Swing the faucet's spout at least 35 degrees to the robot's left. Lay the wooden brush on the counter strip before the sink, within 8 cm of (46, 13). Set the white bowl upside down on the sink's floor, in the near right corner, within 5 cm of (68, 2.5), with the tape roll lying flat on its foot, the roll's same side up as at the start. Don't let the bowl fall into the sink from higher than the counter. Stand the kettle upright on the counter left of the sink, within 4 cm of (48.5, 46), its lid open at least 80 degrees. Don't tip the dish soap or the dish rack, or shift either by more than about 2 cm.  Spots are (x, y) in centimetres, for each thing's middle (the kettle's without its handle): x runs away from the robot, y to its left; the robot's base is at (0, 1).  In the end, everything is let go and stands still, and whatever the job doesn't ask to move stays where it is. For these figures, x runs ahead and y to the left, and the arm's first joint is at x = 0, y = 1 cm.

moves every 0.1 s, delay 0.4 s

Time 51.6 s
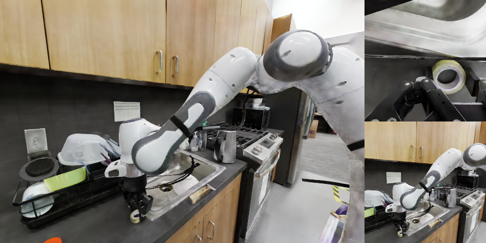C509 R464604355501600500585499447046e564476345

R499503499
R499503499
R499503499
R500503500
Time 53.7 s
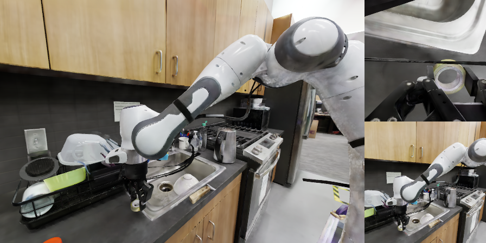C509 R465593356501600500584499445044e569471344

R523503542501520501490
R522506541501520501490
R520506542502520501490
R519506543502521502490
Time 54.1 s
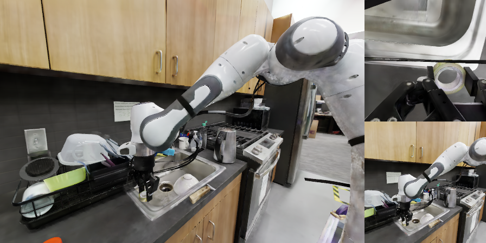C509 R470591367501600499577499436044e572470346

R518506543502521502490
R518506543503520502490
R518506543503520502490
R517506543503520502490
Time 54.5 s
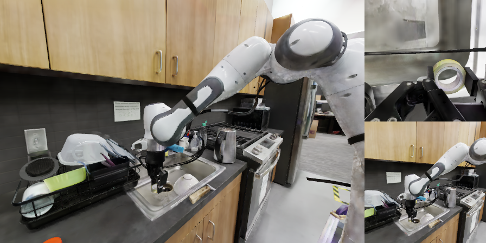C509 R478593379502600498563497423044e575469349

R517506543502520502490
R517507544502520502490
R517508545502521502490
R516509545503521502490
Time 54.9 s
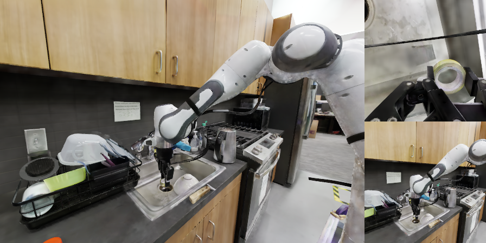C509 R485594392502600498548497412044e577469352

R515510545503520502490
R513511546503520502490
R513512547502520502490
R512513548502520502490
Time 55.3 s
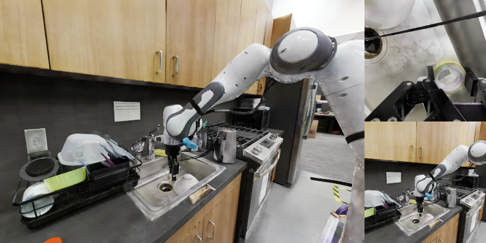C509 R493595405502600498530497405044e579469355

R510513550502520502490
R509513552503520501490
R509514552503520501490
R508518552502520501490
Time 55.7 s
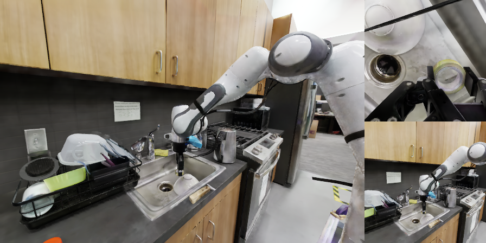C509 R500596417502600498512498401044e581469357

R509521551502520501490
R509524551502519500490
R503521539502514500490
R497528529502510500490
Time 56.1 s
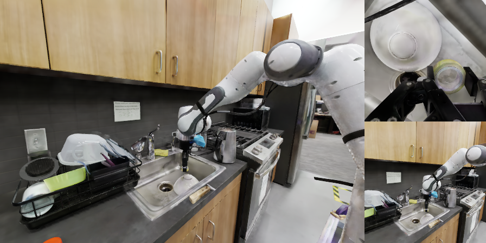C509 R507597430501600498493498400044e582471362

R493533520502507500490
R492536517502505500490
R492536517503504500490
R492532517503504501490
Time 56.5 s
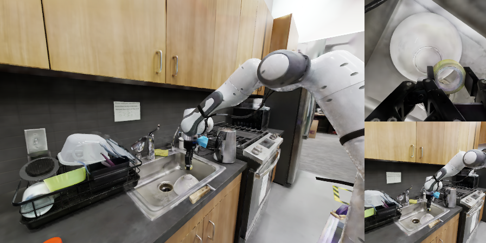C509 R513601441500600498477498403044e582475366

R492527517503503501490
R492520516503503501490
R492517515503503500490
R492517513504502500490
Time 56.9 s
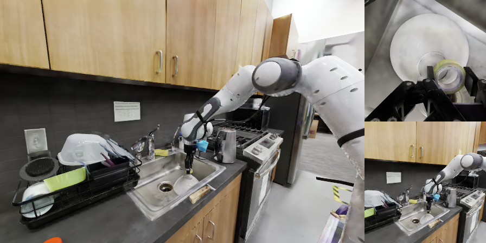C509 R513609442501600497474497404044e580479369

R491518513504502500490
R492519512504502500490
R492519512503502500490
R492517512503502500490
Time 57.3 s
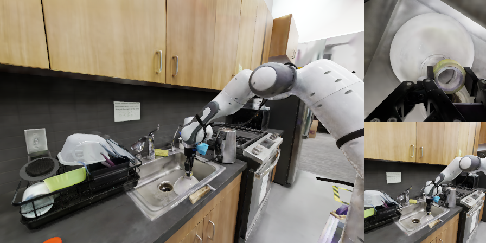C509 R513613443501600497473497404044e579482371

R492514512504502500490
R492511512504502500490
R492510512504501500490
R492509512504501500490
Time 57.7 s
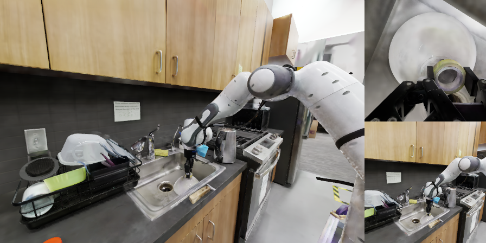C509 R513616443500600496472497404044e579483372

R493509512504501500490
R494509510503501500490
R496507507
R498504504
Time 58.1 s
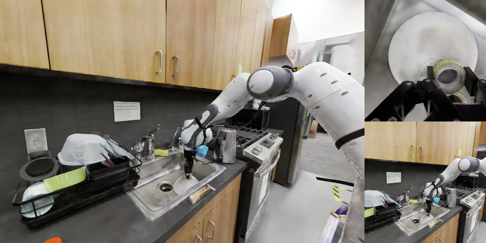C509 R513616443500600497472497404044e578484372

R500503502
R501503501
R502503500
R502503500
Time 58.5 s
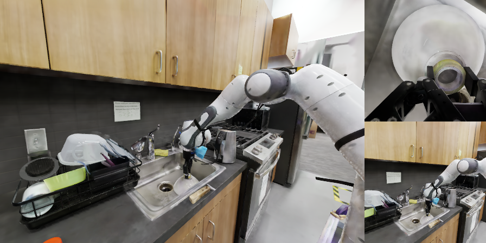C509 R511618446499600499471499404044e577486373

R502503500
R502503500500500499515
R502503499500500499515
R502503499500500499515
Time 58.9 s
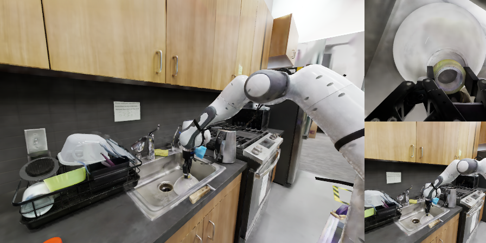C509 R510618446499600500471500404044e577487373

R502502499500500500511
hold
R502500500
R502500500
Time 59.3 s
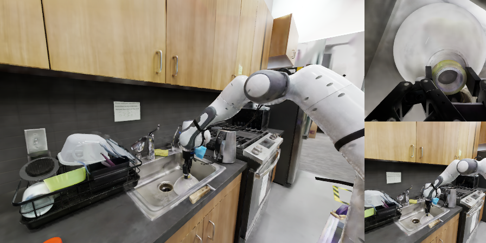C509 R511618446500600500471500404053e576487373

R502499500
R502499500
R502499500
R502499500
R502499500
R503475500
R504451499500501502500
R510431498501504509500
R517419494501507515500
R524422487500510521500
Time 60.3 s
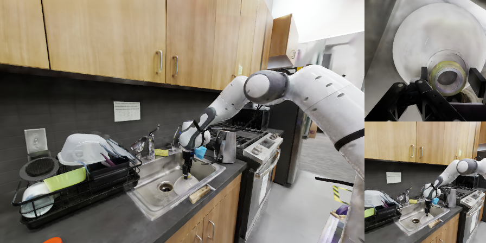C509 R511619446500600500471500404059e577486373

R529430482501510524500
R532438479501510524500
R532443477502510524500
R530444478503510524500
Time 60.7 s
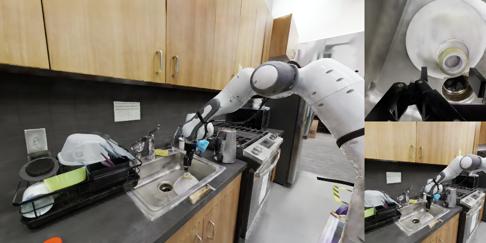C509 R512604451491600504465500406059e582479370

R529444479504510524500
R529445480505510523500
R529445481505510523500
R529447482505510522500
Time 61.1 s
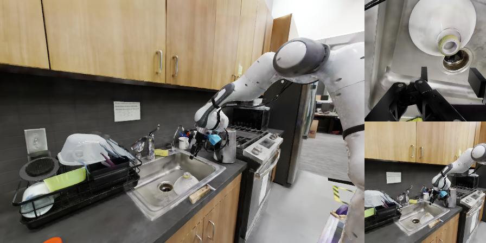C509 R519588452466594507454490412059e596466364

R528448483506510522500
R527451483505509523500
R525452482505508524500
R526454483506508525500
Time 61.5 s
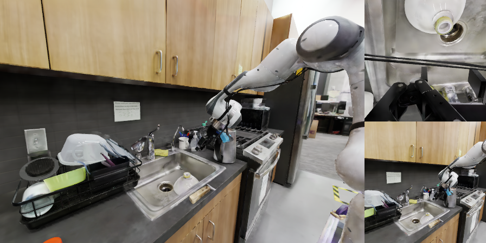C509 R527574452445582516446479419059e606458355

R526455485507509526500
R528459486507509526500
R530462488507509526500
R533469489508510527500
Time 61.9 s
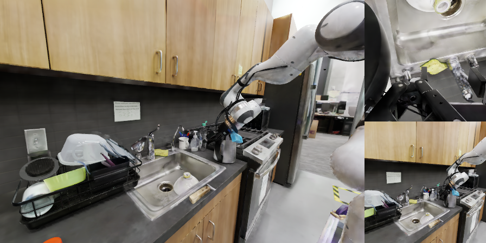C509 R537564451431567528440469426059e610453346

R536475490509510527500
R538486491509510525500
R538493493509510524500
R532496495508508520500
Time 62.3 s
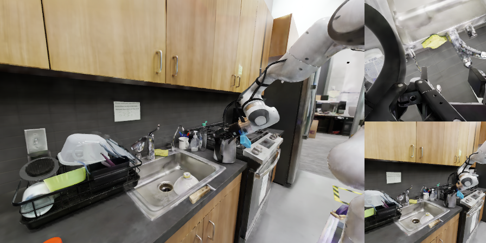C509 R548557451421548539440456433059e614451339

R530501498508508519496
R528503502508508518500
R526504504509508517500
R521501505508506514500
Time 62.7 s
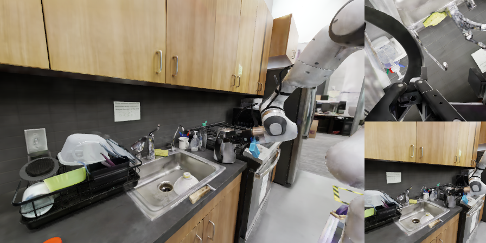C509 R561557449418528549444445438059e617451339

R508497510508505511500
R498492515507504509500
R491488518507503507500
R489486519507502506500
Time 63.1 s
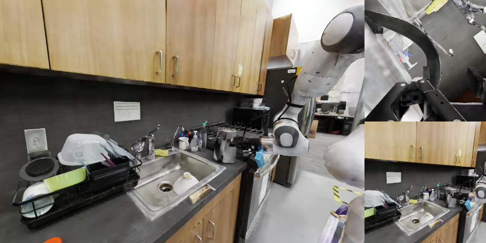C509 R570563448418515556448437441055e621453346

R488486519507502506500
R487486517507502505500
R488487517507502505500
R488487516507502505500
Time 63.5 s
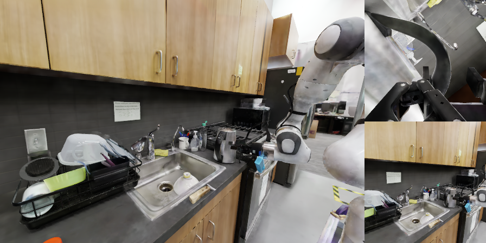C509 R572566450420509559451434443055e624456353

R489486515507502504500
R491485513507502504500
R492484510507501503500
R493483509507501503500
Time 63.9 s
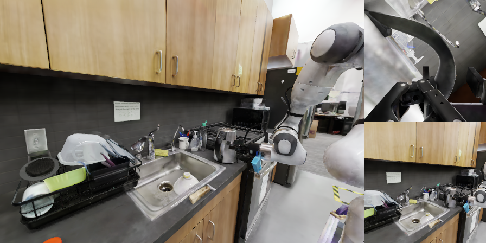C509 R571566453420507560452433443055e624457356

R494483508506501503500
R494482508506501503500
R495486506505501502500
R497491503503501501500
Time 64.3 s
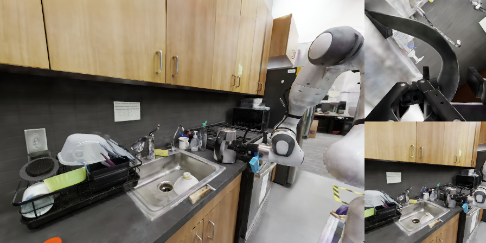C509 R570567454421506560452433443055e624458358

R499495501
R500498500
hold
hold
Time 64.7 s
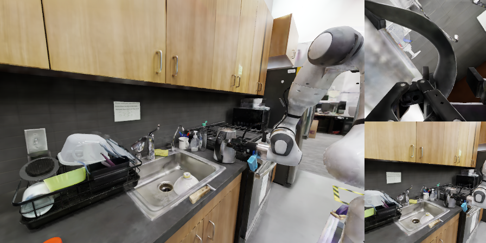C509 R568564456421501561453435441055e624458358

hold
R489498508
R479497516
R470498523
R467503526
R475508522
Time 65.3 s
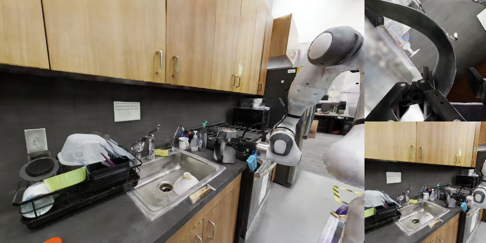C509 R568563457421500562453435440055e624458358

R484510518
R492510512499500499460
R498510509499500498460
R500509506499500498460
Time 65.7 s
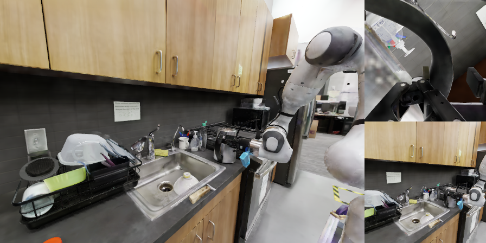C509 R560560461421498562454435439055e622459360

R499506504499500498460
R499503503499500499465
R499503503499500498465
R499503503499500499465
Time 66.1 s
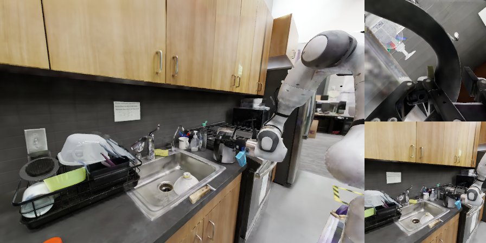C509 R557561464421499562454435440039e621460362

R499504503
R500503503
R500503502
R500503502
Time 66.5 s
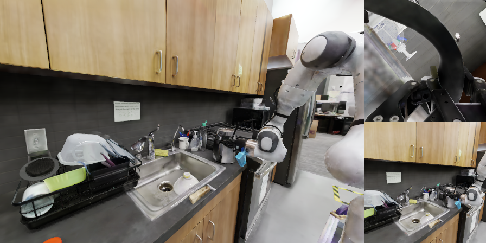C509 R557562464421499562454435440035e621461363

R501487502
R501471501
R495458491500498500490
R489446479501496500490
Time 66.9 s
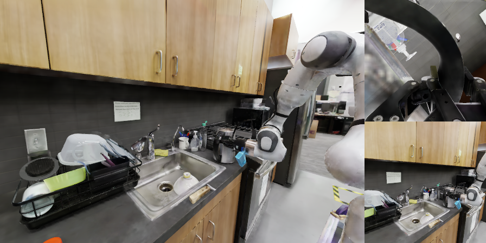C509 R557562465421499562453435440035e621461362

R490447478503496501490
R493450479505496501490
R497456483506497501490
R501461487506498502490
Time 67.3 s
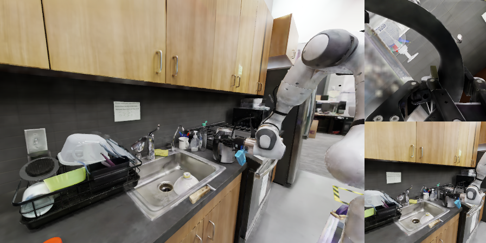C509 R556561465421503562452434442035e620460361

R501463489506498502490
R501464490507498502490
R501464492507498502490
R500465494507498502490
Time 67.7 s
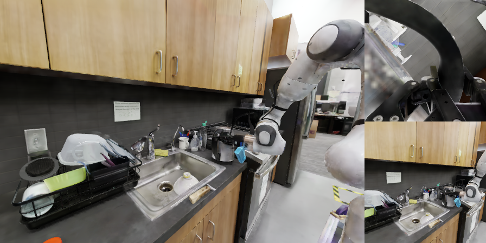C509 R553557463420505560453433443035e619457356

R501471497506498502490
R503479500504499501490
R503489502
R503497503
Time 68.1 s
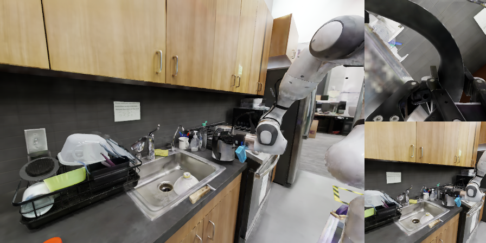C509 R553554460420504559454433442035e619456353

R502502503
R500504503
R499504503
R499503503
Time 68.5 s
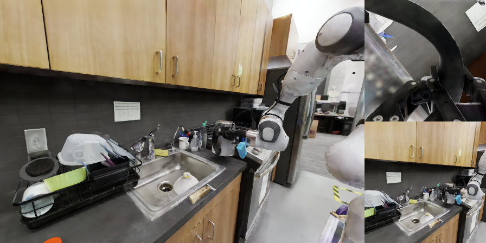C509 R553547459419500558455435438035e618454348

R499503503
R490502491500498500490
R482501478500495500490
R474500466501493500490
R476500468501494500490
R475498464501493499490
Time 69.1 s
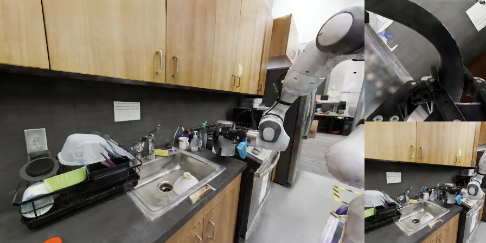C509 R554547459419500559455435438035e618454348

R476496461502493498490
R474494456502492498490
R479493464503494498490
R478493462503494498490
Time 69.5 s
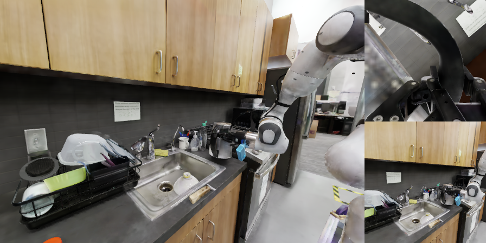C509 R548549452416499554460434437035e617453348

R478493460503494498490
R475494456503493498490
R480494464503494498490
R479494463503494498490
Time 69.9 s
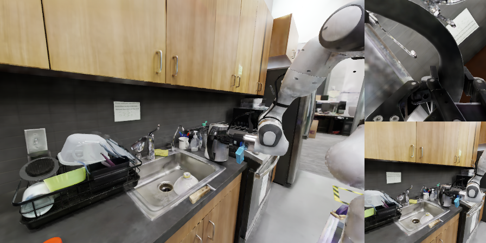C509 R542549442412499547465433434035e616452345

R478493462503494498490
R475493457503493499490
R480493465503495499490
R480493464503495499490
